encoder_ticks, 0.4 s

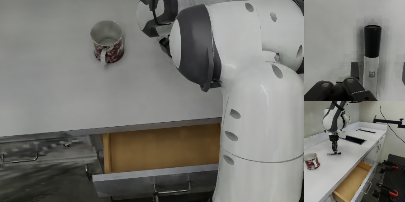R joints -10 42 4 -104 -4 145 -37, 635 -68 37, -2 1 -100, -52 85 2, 50. Camera -46 164 1058, 46 -10 -88, -22 -98 0
1931,2524,2093,867,2004,3695,1631,50

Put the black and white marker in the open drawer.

1928,2568,2091,885,1993,3733,1617,26
